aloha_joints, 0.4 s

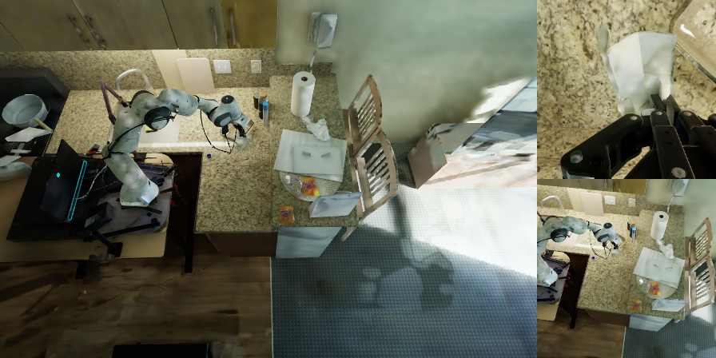R joints 33 35 -9 -105 1 151 29, 629 280 154, 17 0 -98, 3 100 0, 9. Camera 601 -813 1644, 8 45 -89, 99 -17 0
[0.575, 0.610, -0.148, -1.839, 0.012, 2.628, 0.506, 0.10]

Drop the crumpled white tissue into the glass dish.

[0.747, 0.593, -0.275, -1.784, 0.007, 2.476, 0.980, 0.00]
